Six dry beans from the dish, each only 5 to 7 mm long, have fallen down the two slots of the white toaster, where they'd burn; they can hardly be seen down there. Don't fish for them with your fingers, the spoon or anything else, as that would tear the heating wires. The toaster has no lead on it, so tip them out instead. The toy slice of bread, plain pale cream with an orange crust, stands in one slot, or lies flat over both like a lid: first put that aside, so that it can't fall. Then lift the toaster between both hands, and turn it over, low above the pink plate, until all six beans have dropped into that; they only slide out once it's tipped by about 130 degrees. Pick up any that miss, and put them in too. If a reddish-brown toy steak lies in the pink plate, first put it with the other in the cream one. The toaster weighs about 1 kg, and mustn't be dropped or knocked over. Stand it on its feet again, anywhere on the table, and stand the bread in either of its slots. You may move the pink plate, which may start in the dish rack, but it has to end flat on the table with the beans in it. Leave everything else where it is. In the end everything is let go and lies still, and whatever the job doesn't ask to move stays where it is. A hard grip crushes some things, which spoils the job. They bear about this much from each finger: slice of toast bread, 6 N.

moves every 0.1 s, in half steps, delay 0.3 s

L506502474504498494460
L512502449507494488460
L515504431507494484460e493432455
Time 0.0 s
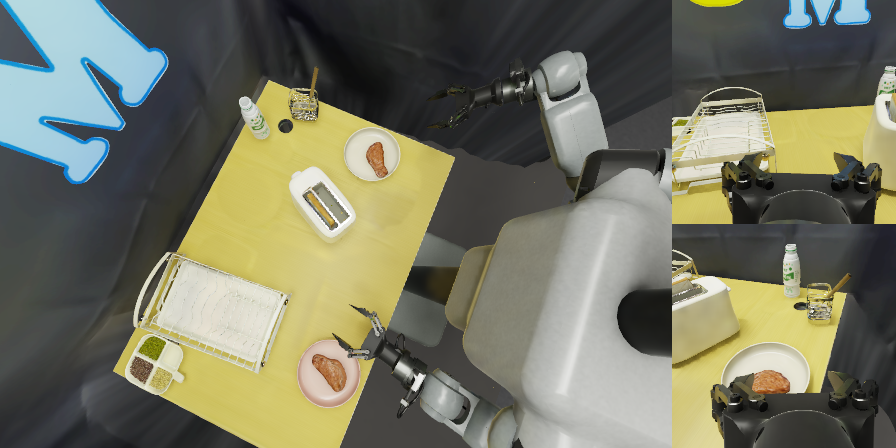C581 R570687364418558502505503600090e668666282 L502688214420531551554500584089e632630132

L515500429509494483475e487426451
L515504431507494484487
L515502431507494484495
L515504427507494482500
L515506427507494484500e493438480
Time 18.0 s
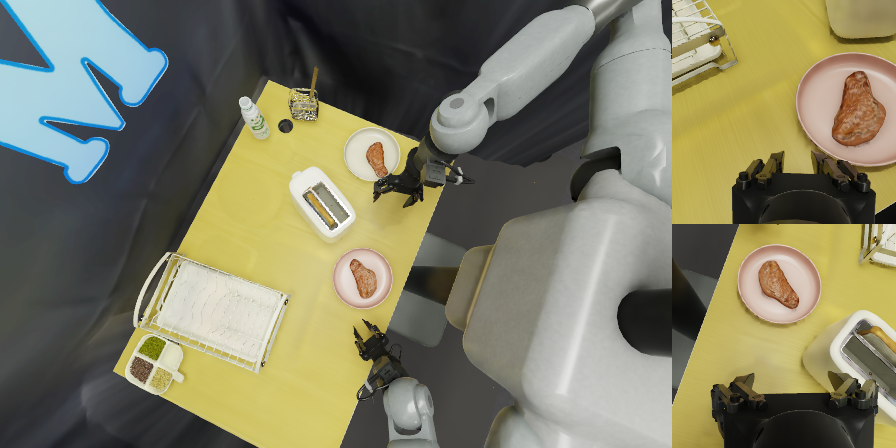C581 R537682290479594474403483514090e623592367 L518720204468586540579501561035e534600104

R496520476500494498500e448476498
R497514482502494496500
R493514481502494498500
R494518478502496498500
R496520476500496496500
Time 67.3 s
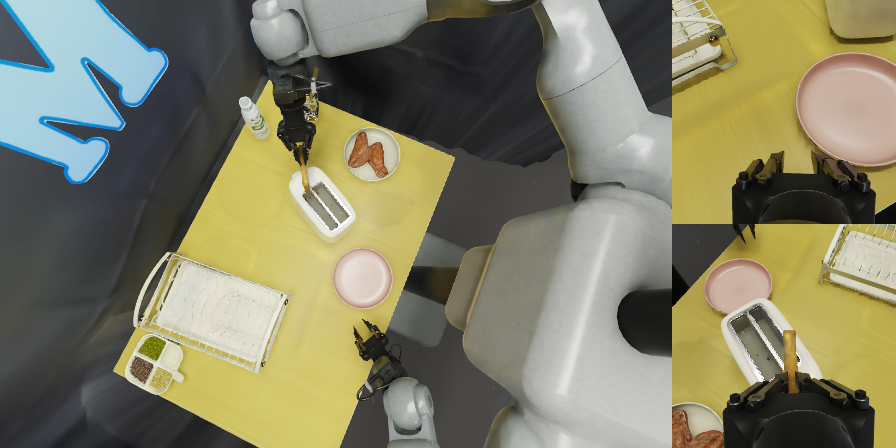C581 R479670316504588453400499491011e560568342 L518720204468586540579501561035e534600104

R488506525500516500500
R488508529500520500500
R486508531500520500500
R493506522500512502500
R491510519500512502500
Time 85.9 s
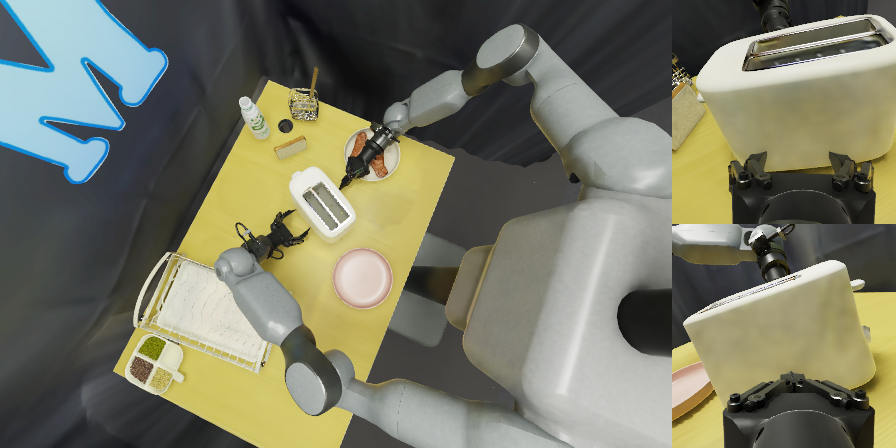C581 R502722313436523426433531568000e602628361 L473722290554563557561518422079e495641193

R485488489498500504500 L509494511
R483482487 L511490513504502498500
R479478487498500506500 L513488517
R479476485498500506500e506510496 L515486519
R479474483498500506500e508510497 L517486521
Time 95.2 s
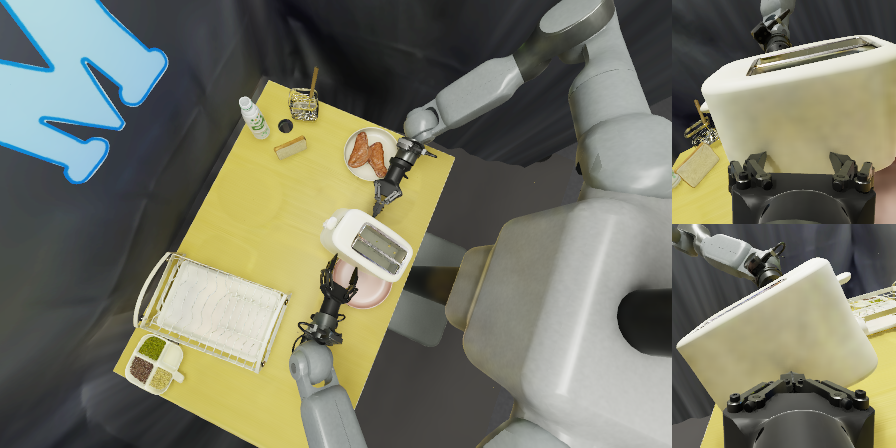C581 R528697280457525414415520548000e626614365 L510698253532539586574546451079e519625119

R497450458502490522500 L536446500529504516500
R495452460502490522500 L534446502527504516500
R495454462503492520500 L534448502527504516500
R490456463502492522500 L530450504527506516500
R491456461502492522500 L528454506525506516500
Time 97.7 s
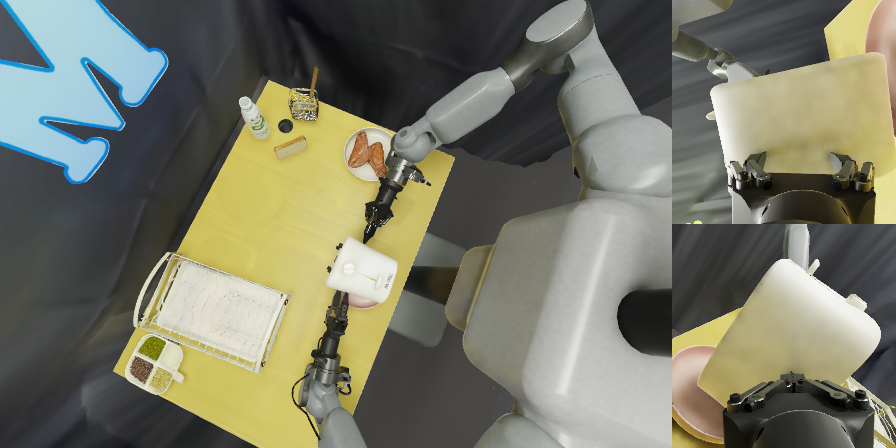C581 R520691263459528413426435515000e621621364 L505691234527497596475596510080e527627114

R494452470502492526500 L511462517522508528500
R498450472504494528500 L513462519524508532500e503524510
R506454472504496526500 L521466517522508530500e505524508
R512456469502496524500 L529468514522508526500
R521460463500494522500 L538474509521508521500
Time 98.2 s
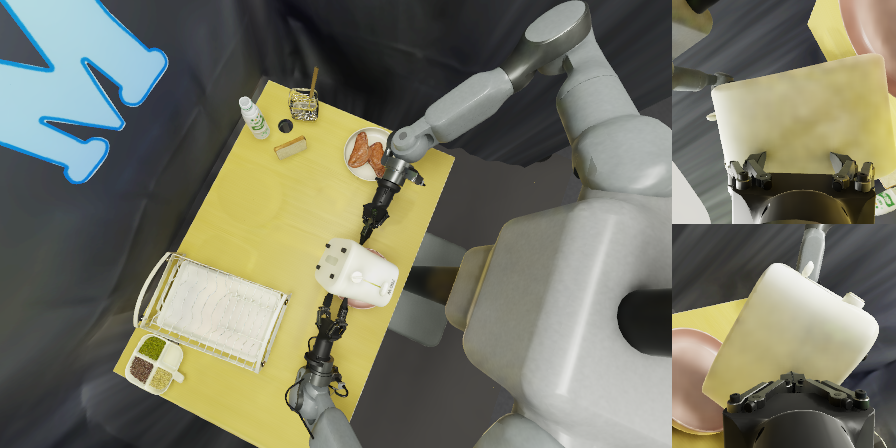C581 R517687262458527414439421505000e621621364 L503687233531494595450584522080e526628115

R525462464499494518500 L544478507517508517500
R518464465495496514500 L539480509513508509500
R518462465495496514500 L540480507513506511500
R521464463497496516500 L542480503515506515500
R525464462497496516500 L546484501515508515500
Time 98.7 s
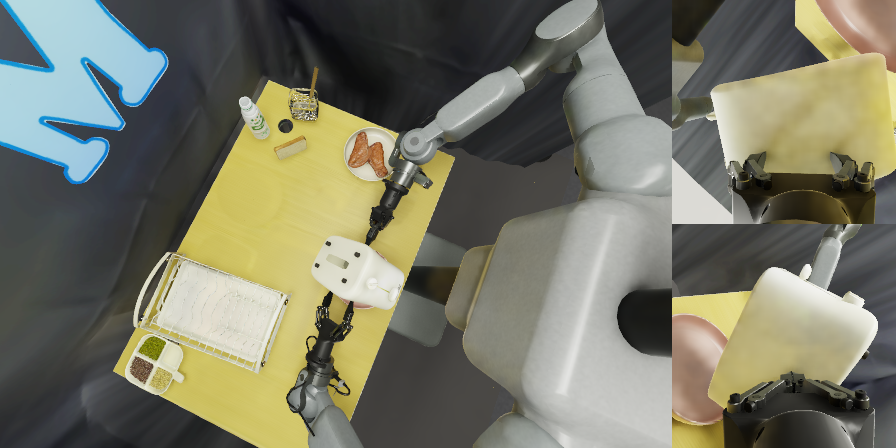C581 R521686260455528415452412496000e625620364 L505685232535491593435569531080e528630115

R525466462497496516500 L544482503515508515500
R523468463497496514500e500492502 L542484505513508513500
R523470463497496514500e498492502 L540484505513508511500
R518468465497494514500 L536482506513506509500
R516468465495496512500 L536484506513506509500
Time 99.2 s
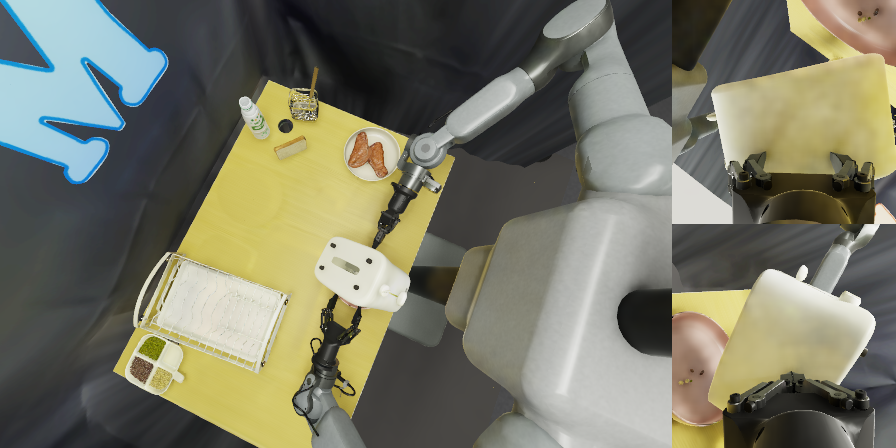C581 R526685258453527416462408491000e629618364 L510685229538490592427557536080e529630114

R514468467495496510500 L534486506511506509500
R516468467495496510500 L534486506511506509500
R512468467495496510500 L534486508510506507500
R512468467493496510500 L532486508510506507500
R512468467493496510500 L530484508512506507500
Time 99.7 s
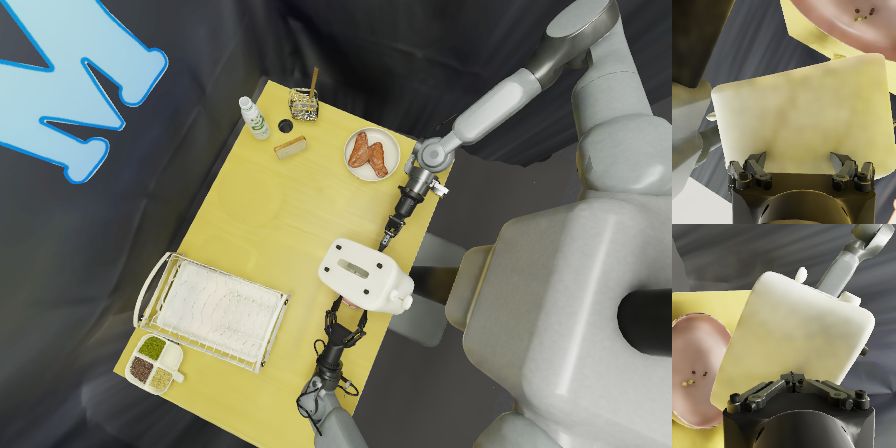C581 R530686256452528416468406487000e630616364 L514685228540488591422548540080e529630114

R512468467493496510500 L530484508512506505500
R510468469493496510500 L530488508510506505500
R510468471493496508500 L530490508510506505500
R506468470493498508500 L527488510508506503500
R506468470493498508500 L525488510508506503500
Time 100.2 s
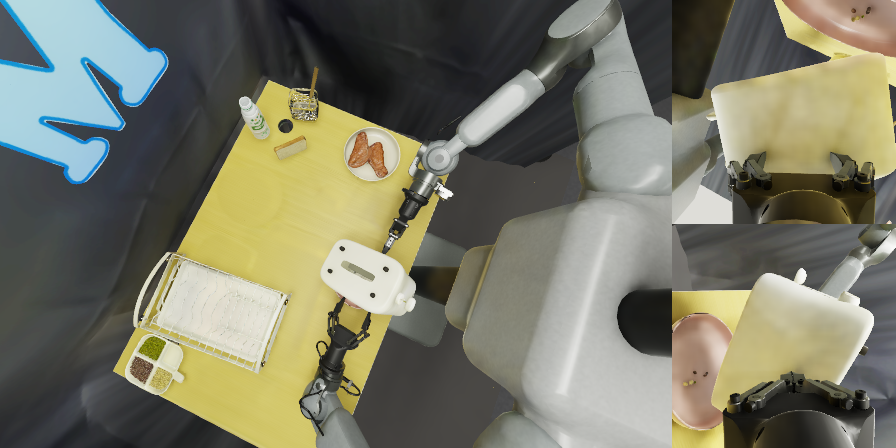C581 R533687254452527417473405484000e631616364 L516685226541488590419541542080e530630114

R508468470493496508500 L527488510508506505500
R506466472493496508500 L527488510508506503500e512518501
R506466472493496508500 L525488510508506503500e514520501
R506468470493496508500 L525488510510506503500
R504466470491498507500 L525488510508506503500
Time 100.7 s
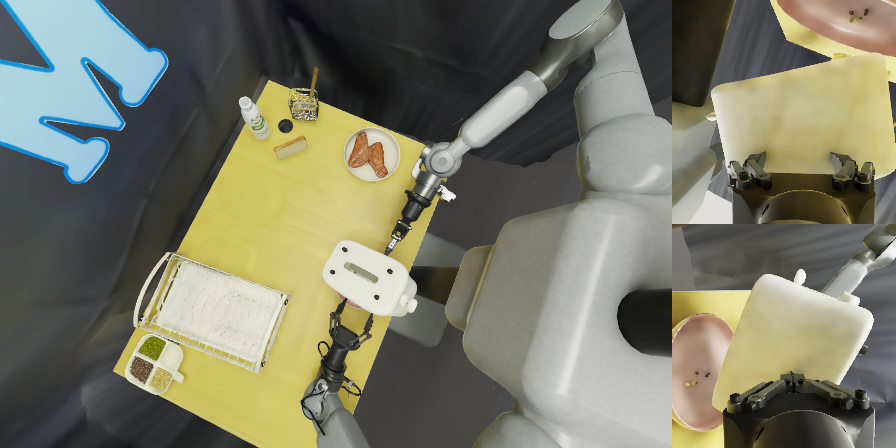C581 R534688253451528417476405482000e632616364 L518686225542488590418537543080e530631114

R504466470491498507500 L525488510508504503500
R506466470493496510500 L528490508510504505500
R506466470493496508500 L527488510508506503500
R504466472491496507500 L525488510508506501500
R504466472493496508500 L523488510508506503500e514518503
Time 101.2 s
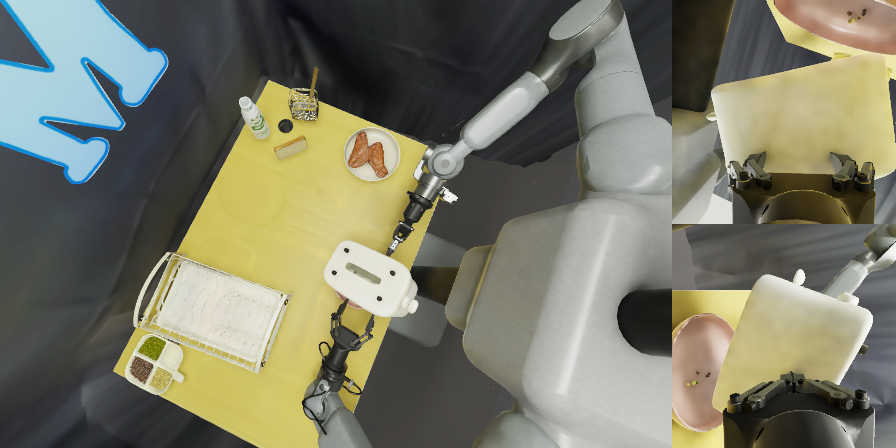C581 R536688253451528417479404481000e632616364 L519687225543488590417533544080e532632113

R502466472494498506500 L523488512508504501500e514518503
R500466474492498505500 L521486511506504498500
R502466474492498503500 L521486513506506498500
R500466474492496503500 L521486513506506498500
R500466474492496505500 L521486513506504498500
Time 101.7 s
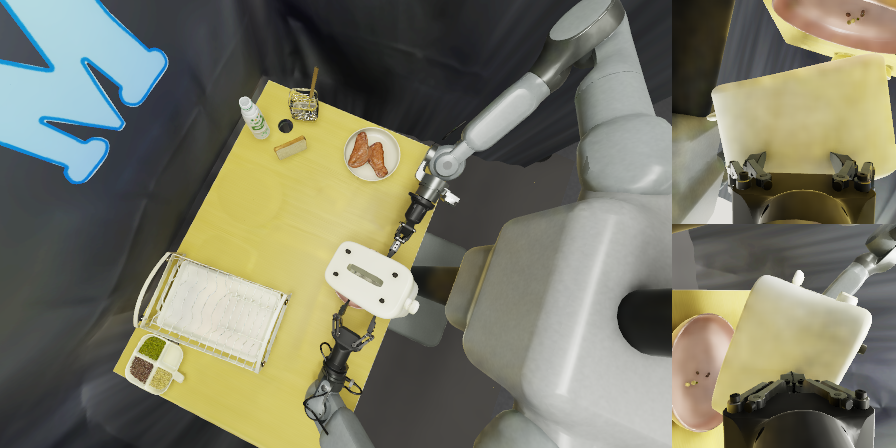C581 R536688252451528418481404479000e632616364 L520687224543488589416531545080e534634113

R500466474492496505500 L521486513506504498500
R498466476492498505500 L519486513506504498500
R498466476492498505500 L519484513506504498500
R498466476492498505500 L519484513506504498500
R498466476492496505500 L519484513506504498500
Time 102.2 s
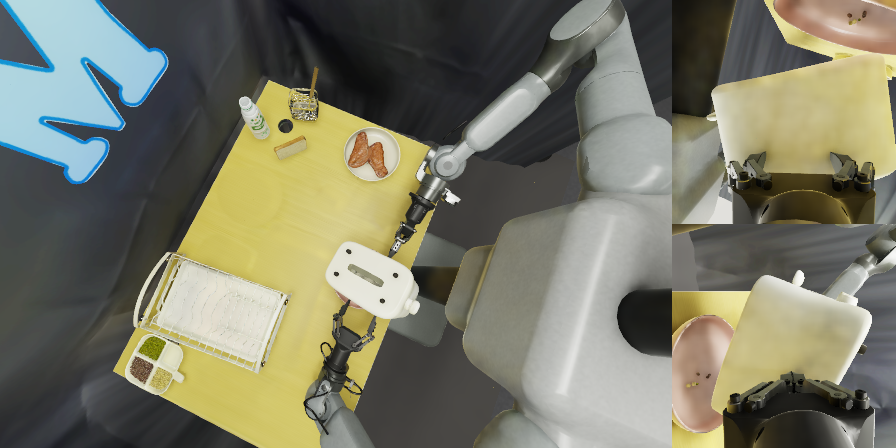C581 R537688252451528418480404479000e632616364 L520687224544488589416531545080e534634113

R500466474492496503500 L519484513506504498500
R500464476490498503500 L519484513504504496500
R500464476490498501500 L519482511504504494500
R500458476488500497500 L519478511499504488500
R500456474487500491500 L521476511495506482500
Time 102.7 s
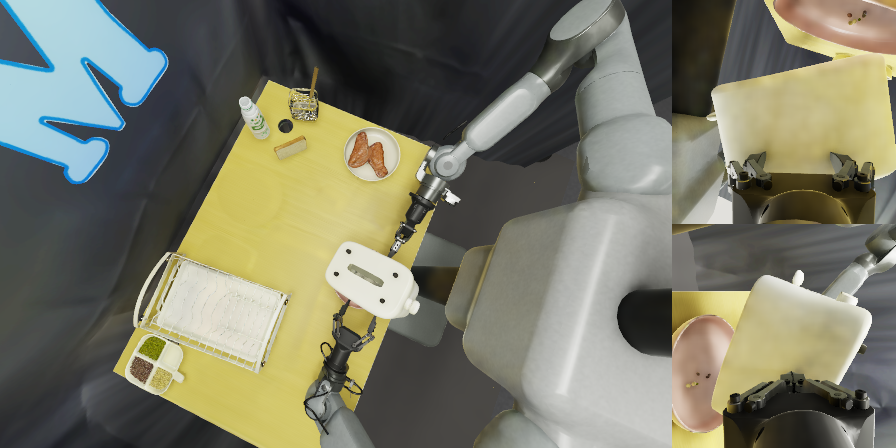C581 R537688252451528418480404480000e633616364 L520687224544488589416531545080e534633113

R495454480485500489500 L517472517492504473500
R491452487485500487500 L514472523490502469500
R489454491485500487500 L514472527490500469500
R486456493485500487500 L514474527490500469500
R484460495483500485500 L512478531490500467500
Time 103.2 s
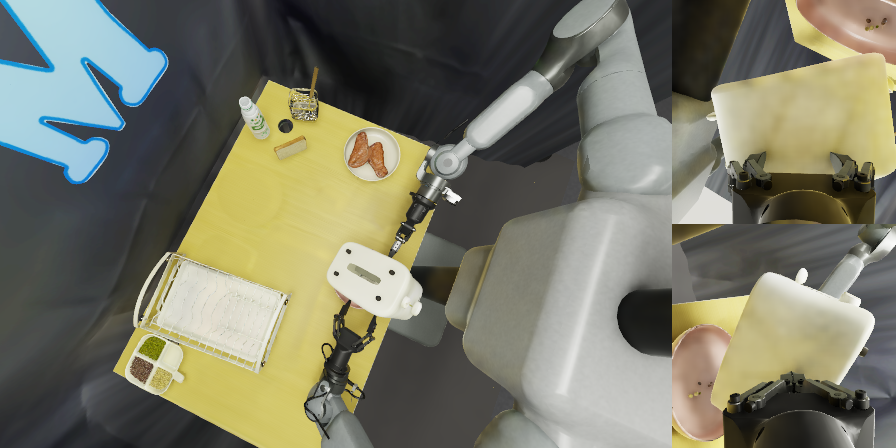C581 R537687252451529418469406486000e633615364 L520685225541489590422547542080e534630112

R482464497483498485500 L512484533490500467500
R480468499485498487500 L512486535492500467500
R478470499485498487500 L512486533492500469500
R478474497485498487500 L512490535492500469500
R478476497487498487500 L512490535492500469500
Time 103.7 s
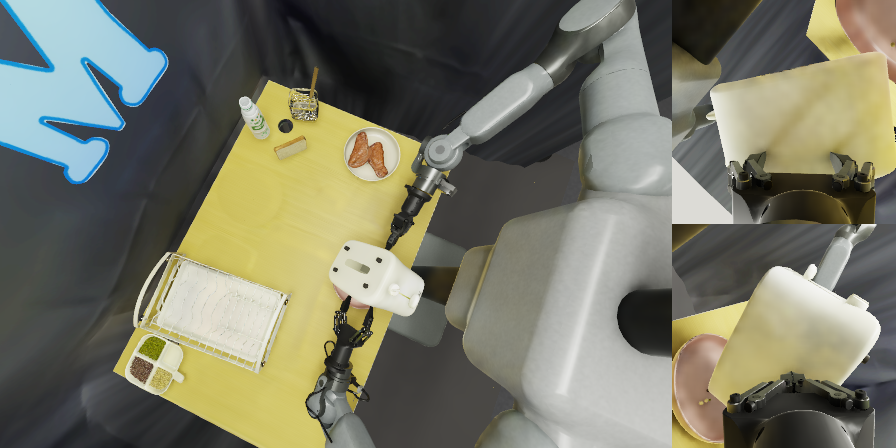C581 R534686257454531417452413494000e633613364 L518684229535491593438572530080e533627110

R483474489488498493500 L514488529497502480500
R483476489488498495500 L514488529499502482500e508518505
R483480491487498491500 L512492533498500476500
R485480489488498493500 L514490531500500478500
R485480489488498493500 L514490531499500480500
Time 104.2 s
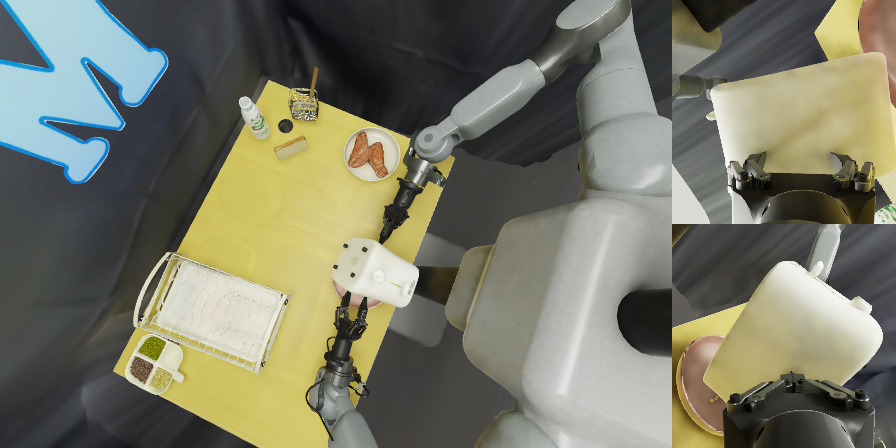C581 R531687262457532416440420500000e631613365 L516687233529495595455587519080e533627110

R485486489487496491500 L514492533500500478500
R485486489486496493500 L514494533500500478500
R483480491487498491500 L512486535498500476500
R483474491487498487500e472496504 L509478539498498472500
R483468487488498493500e476496504 L514474533501500480500
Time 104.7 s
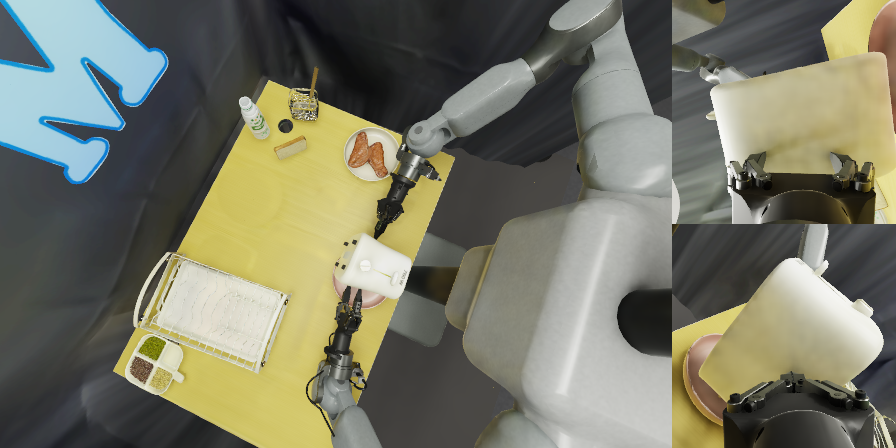C581 R528690266459533415431428505000e628615365 L514691237525497597472595510080e534629111

R483464487490496493500 L516468533501502480500
R483460489489496489500 L514462537500502474500
R483458487488496493500 L516460533501502480500
R481460489488498495500 L516462535501500480500
R483464491489498491500 L513464539500500474500
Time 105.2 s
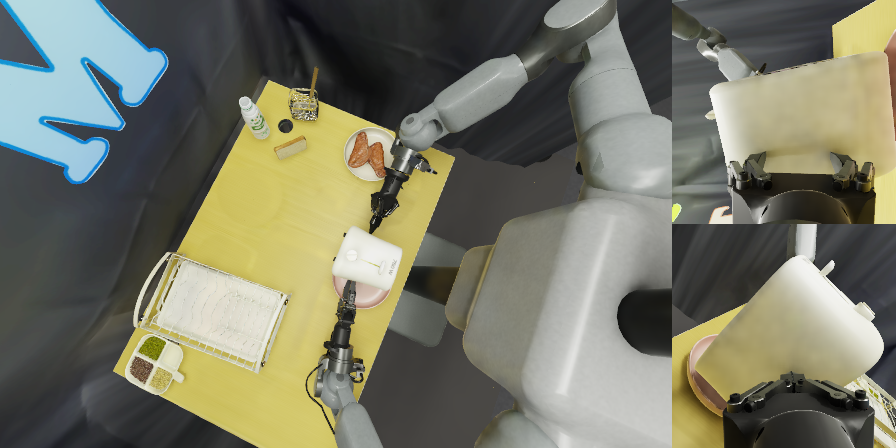C581 R525691271462535414422438509000e625614366 L511692241520500598492600502080e534630111

R483464487490496493500 L516464535501502480500
R481466489490496493500 L516464535501502480500
R479470491489498489500 L516466537500500474500
R481470487490498493500 L518466533503502480500
R481472489490498493500 L518466535503502480500
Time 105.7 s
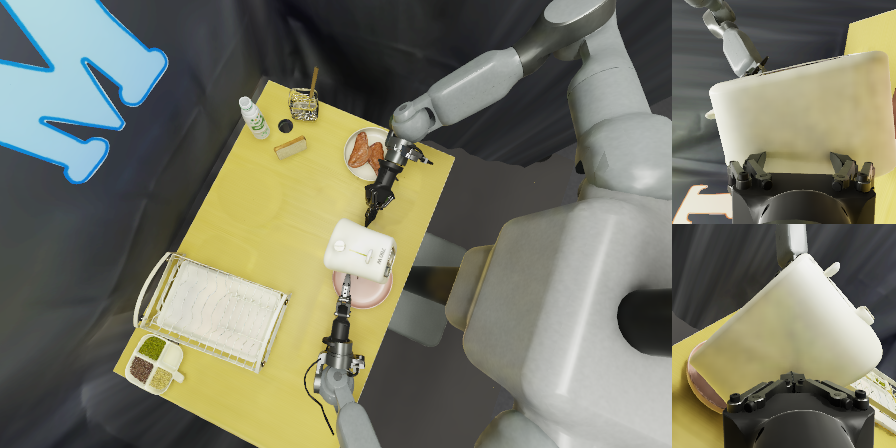C581 R522689275465536414416447512000e623613366 L509690245516503599510599495080e533629111

R481476491489498489500 L515470539502500474500
R481478489492498493500e484514499 L519468537503502480500
R481480489492498495500e484516497 L519468537503502480500e485504511
R481478491491498491500 L515470541504502474500e483506513
R483480487490498493500 L518468535505502482500
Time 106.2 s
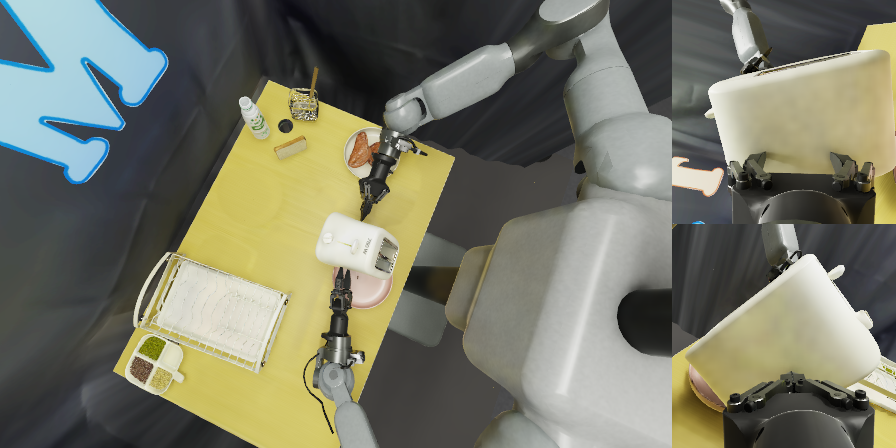C581 R518688280468537413411458515000e619613366 L507690249512507599529595490080e532629112

R481482487492496493500 L516468537505502482500
R481484489491496491500 L513472541504500476500
R479484489492498493500 L515470539505502480500
R481488487492498493500 L517472539507502480500
R483490487493498491500e476518496 L515474541506500476500
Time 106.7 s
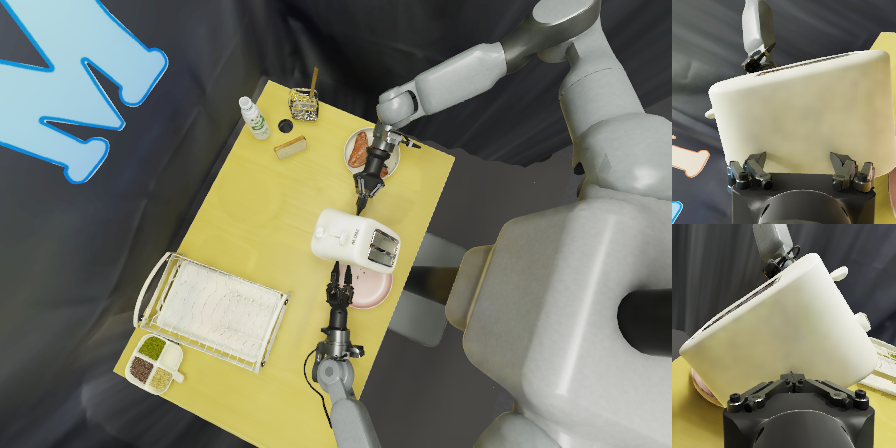C581 R515689284470538413407467517000e617615366 L505691253510510599545588486080e530629113

R483490485492498493500e480520495 L513474539505500480500
R483488483490498493500 L509474539505500482500
R481492485491496489500 L509476541505500478500
R481494485493496491500 L509476541505500478500
R479494485492496493500 L505478540505500480500
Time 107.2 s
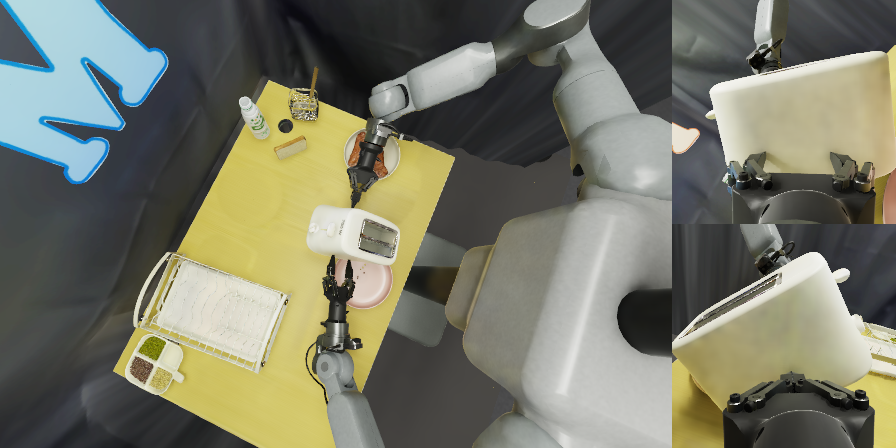C581 R512691289472540413405477520000e613617366 L504693257509512599560578485080e528632115

R483496485493496491500 L505480542505500480500
R481498485493498489500 L505482544505498478500
R481498483493498489500 L505482542505498478500
R483500483493496491500 L505484542505498480500
R483500481493494491500 L505482540507500482500
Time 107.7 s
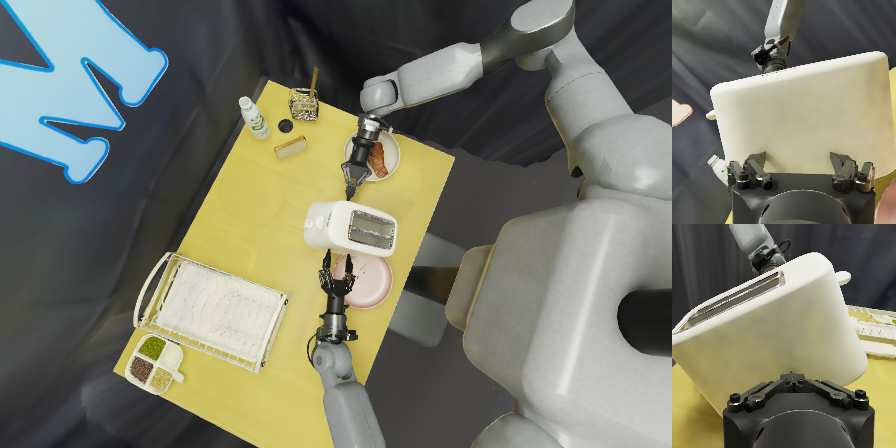C581 R508695294475541412403488522000e608619365 L503696262508514599574565485080e527636118

R483502479493496491500 L505482540507500482500
R483504479492496493500 L503486538507498482500
R490500473494496496500 L506482534507500488500
R490502473494496496500 L506482536507500488500
R488502477492496493500 L503482540507500484500
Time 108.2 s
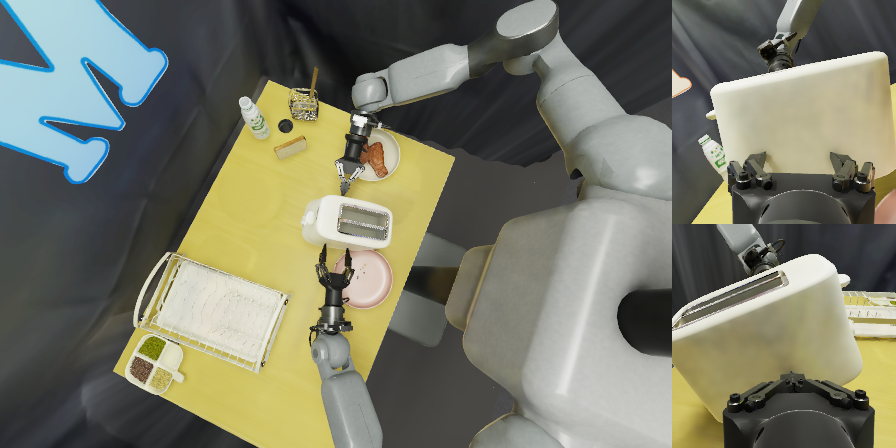C581 R504699299477542412403499525000e601621364 L501701267506516599585550487080e525640123

R485502481493496491500 L505482542507498482500
R486502477493494491500 L503480540507498484500
R488502475492494493500 L503480538507500486500
R488502473494494496500 L504478536509500489500
R490500471494496496500 L504478534509500491500
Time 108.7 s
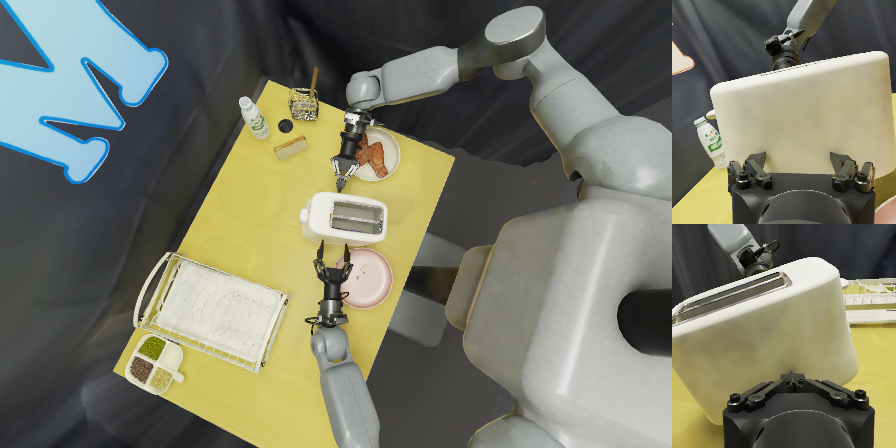C581 R502703302479543412404505526000e597623362 L500704270506517598591540488080e524643126

R492500471494494496500 L506480534509500491500
R492498469492494497500 L506478534509500493500
R492498469492494497500 L506476532509500493500
R494498468494494498500e472498492 L506474532509500493500
R494498470494494498500e472496492 L506474532508500495500
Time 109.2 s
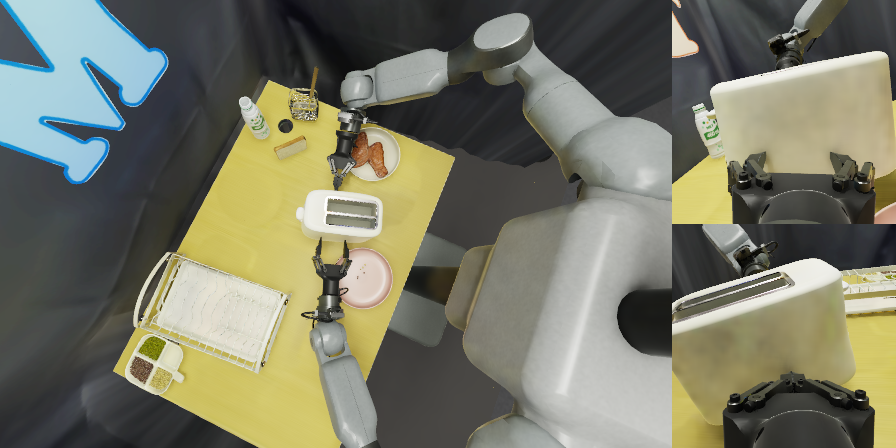C581 R500706305480544412404511527000e592624361 L498707272505517598595531490080e523646129

R494496470494494500500 L504472532508502495500
R492494467494494500500 L504472532508502495500e505520514
R492494467494494500500 L504474532508500497500e507520515
R494494468494494500500 L506474530508500497500
R496492464494494500500 L506470528508500497500
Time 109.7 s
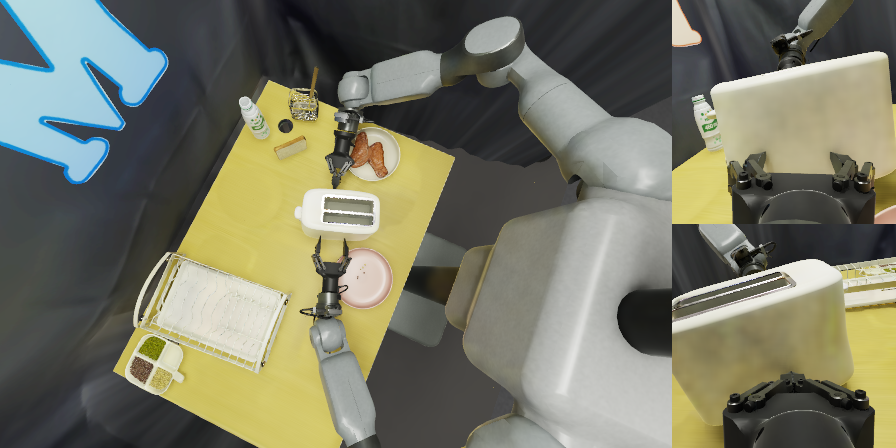C581 R499709306481544412405514527000e589625359 L498710274505517598596525490080e523648130

R496492466494494500500 L506470528510500497500
R494494468492494499500 L506470530510500497500
R496492466494494500500e474496492 L508468531510502497500
R496494466494494500500e476492492 L506468530508502497500
R494492468494494500500 L504468530508500497500
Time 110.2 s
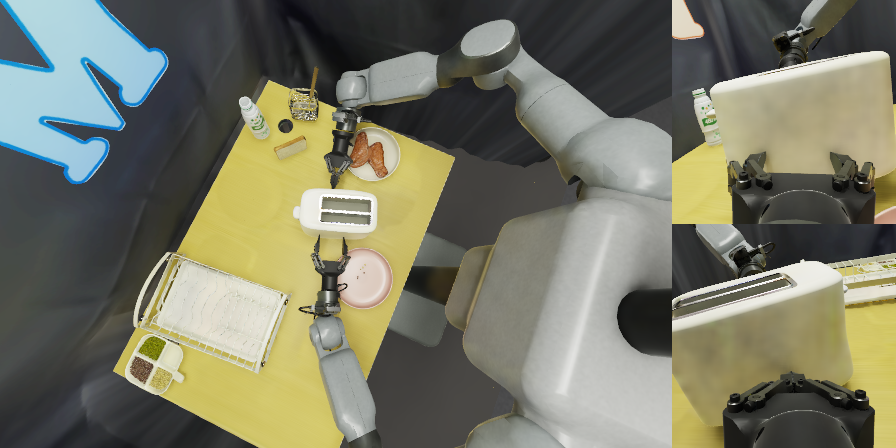C581 R498710307482545412405515528000e587625358 L497711275504518598597522492080e524650132

R494492466494494500500 L506468530510500499500
R496492466494492500500 L506470530510500499500
R496494468494492500500 L506470530510500497500
R494494466494494502500 L506468530510500497500
R496492466494494502500 L506468528510502499500
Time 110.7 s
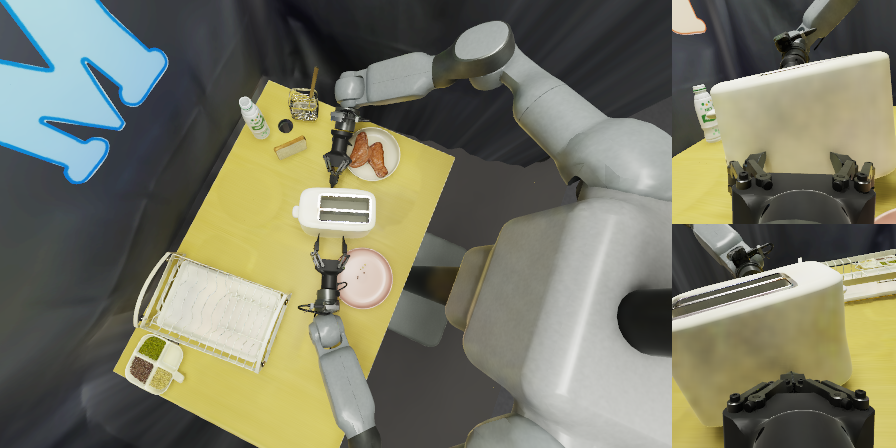C581 R497711308482545412405517528000e584625358 L497713276504518598598520492080e524651133

R496492466494494502500e480496493 L506468530508502501500
R496490464494494502500e480496493 L506464528510502501500
R496490464496492502500 L506462528510502501500
R496488464496494502500 L508462529510500501500
R498488464496494502500 L508462529510502501500
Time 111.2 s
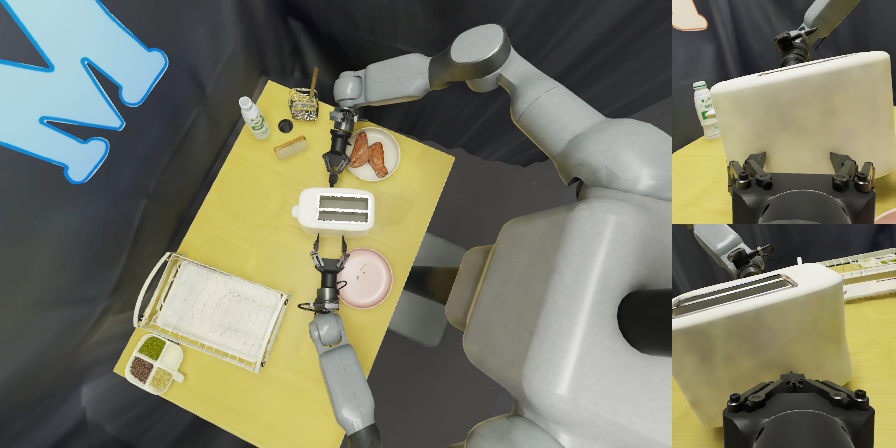C581 R497712309483544412405517528000e582625357 L496714277504518598598518493080e524652134

R500488464494494502500 L508460529510502501500
R500488464494494502500 L510460529510502501500
R500486464494494502500 L510460529510502501500
R500486464494494502500 L510460529510502501500
R500492464492494501500 L510464529510502501500
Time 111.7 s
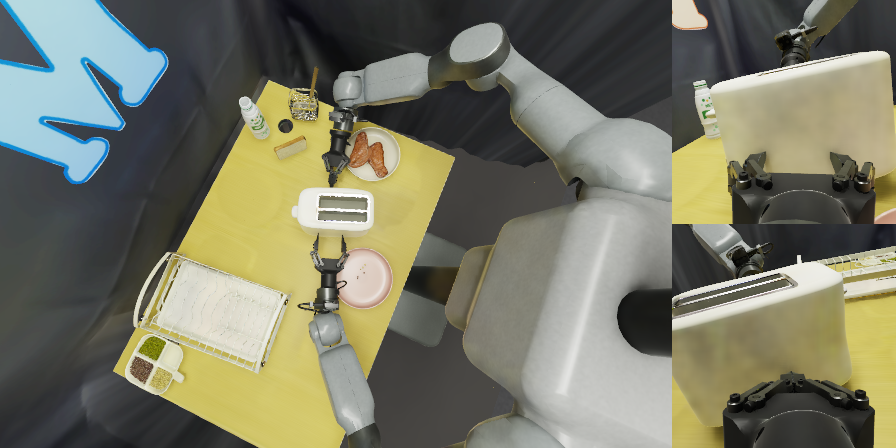C581 R496713309483545413405517528000e581625357 L496714277504519598598518493080e524652134

R498498464492494501500 L508468529510502501500
R498502464492494501500 L508472529508502501500
R497500462492494501500 L508474527508502501500
R497500462492494501500 L506474526508502501500
R497502462492494501500 L506476526508502501500
R497502462492494503500 L506476526508502503500
R497500462492494503500 L508474527508502503500
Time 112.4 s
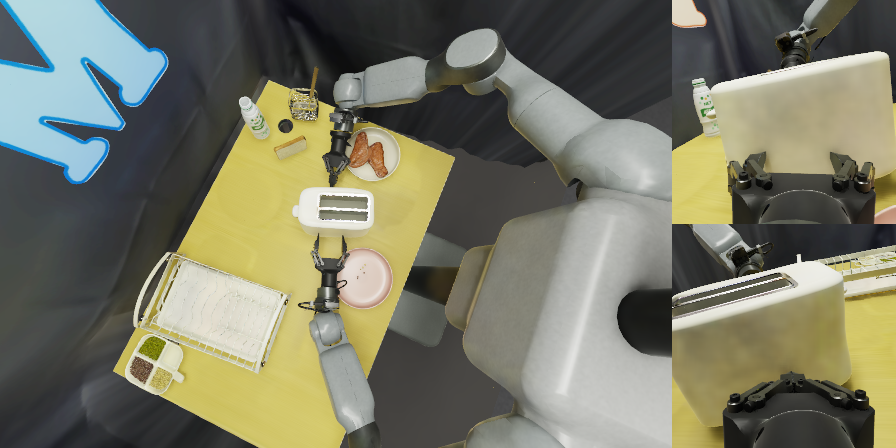C581 R497715309482544412405518528000e580627355 L496715277504519598598518493080e524652134

R497500462492494501500 L506474528508500501500
R494500464492494501500 L506474528508500501500
R496502466494494502500 L504480524508500501500
R496502470494496502500 L504484522508502501500
R498500476496496502500 L503486518506500500500
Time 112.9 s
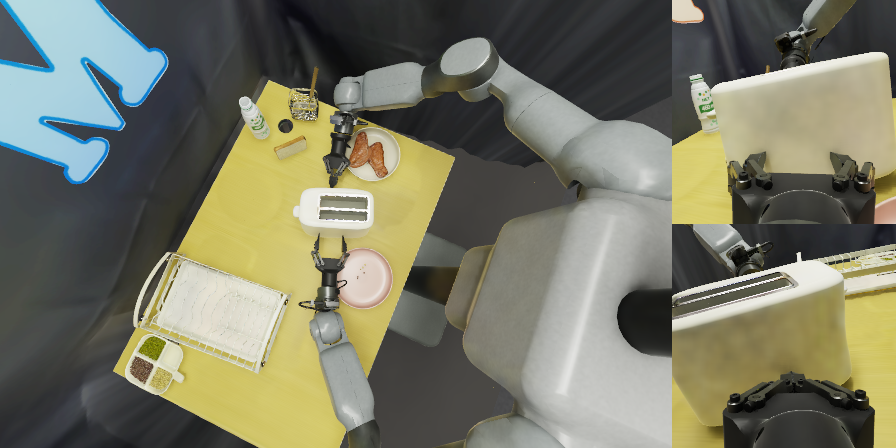C581 R497718309482543411405517527000e579630353 L497718277504521598598519492080e524653135

R499498482e486498493 L503486514
R499496484498496500500e486494495 L501486510504500500500
R501500490 L501486508
R498500496500498500500 L500490504
R500500500 L500492500502500500500
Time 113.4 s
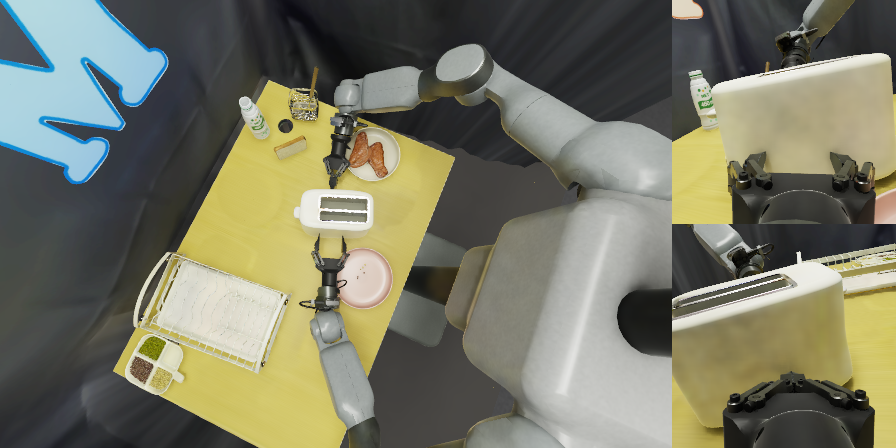C581 R497720309482542411405517527000e577631352 L496720277504521598598519492080e524654136

R500502504500500500500 L498498498
R500502506 L498498496
R499500508 L497498492
R499500508 L497498488
R499500508 L499498490e511502491
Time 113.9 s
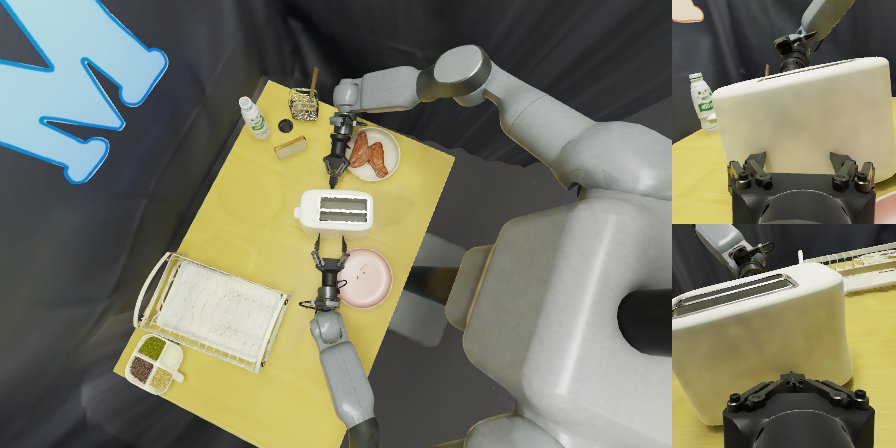C581 R497721310483542411405518526000e576631351 L497719277504520598598519492080e524654136

R498500506 L501498490e513502491
R498498506 L501498492
R499498508 L501498490
R499500508 L499498490
R499500508 L499498490
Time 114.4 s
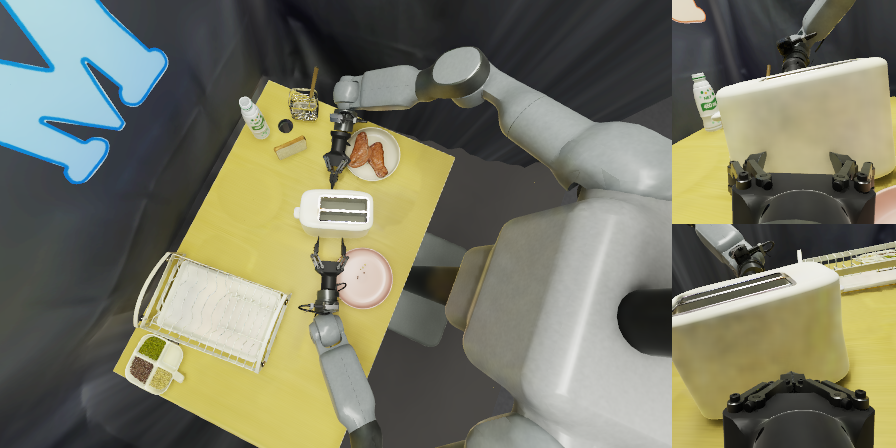C581 R497720312483542411405518526000e576632351 L496719274504520598598519493080e525653134

R500500506502500498500 L501498490
R502500506 L501498492
R498500504
hold
hold
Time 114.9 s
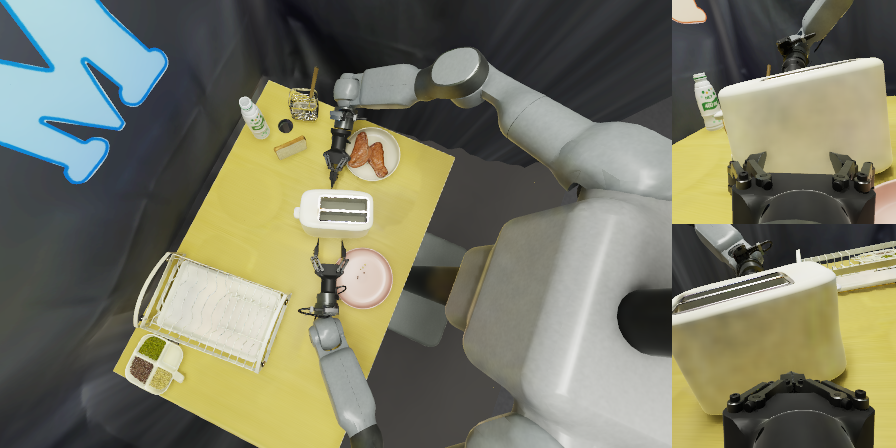C581 R497720314483543411405518527000e575632351 L496719272504520598598519493080e526652133

hold
hold
hold
hold
hold
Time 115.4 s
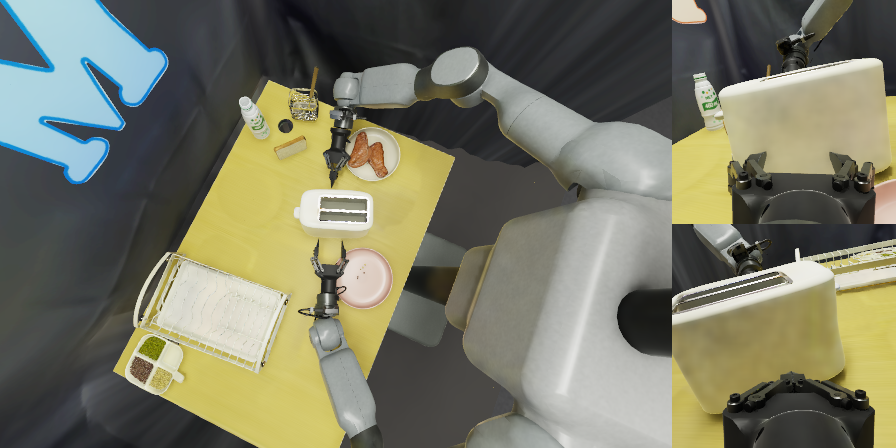C581 R497720315483543411405518527000e575631350 L496719272504520598598519493080e526652133

hold
R500488506500508500532 L500496494
R499478512500514500532 L499490490
R507476517500514500526 L499490488
R505478520500514500508 L499490488
